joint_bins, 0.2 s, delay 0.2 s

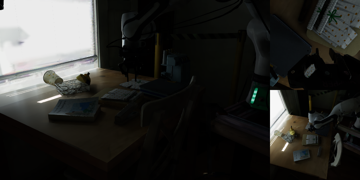R joints 75 43 -44 -102 35 129 51, 527 372 93, 0 -3 -100, 58 81 -3, 38. Camera -438 1104 449, 75 -58 -33, -62 -79 0

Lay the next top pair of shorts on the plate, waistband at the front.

134 128 128 127 128 129 149 111
